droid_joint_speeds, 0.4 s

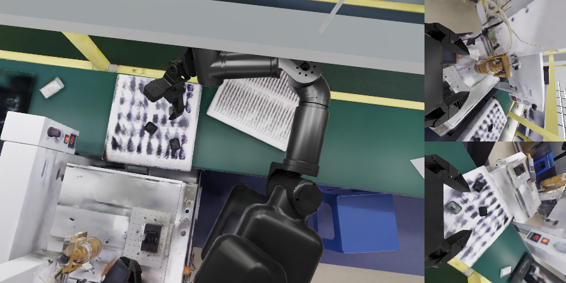R joints 63 -105 -58 -102 -51 25 53, 479 -300 140, 19 54 -82, 95 -30 2, 94. L joints 4 48 21 -154 127 62 79, 358 211 208, 79 -17 -60, -19 -98 2, 94. Camera 193 -147 1158, 7 -14 -99, -89 -45 0

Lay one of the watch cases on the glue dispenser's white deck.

[0.18, -0.53, 0.14, 0.33, -0.17, -0.32, -0.11, 0.00, 0.00, 0.00, 0.00, 0.00, 0.00, 0.00, 0.00, 0.00]
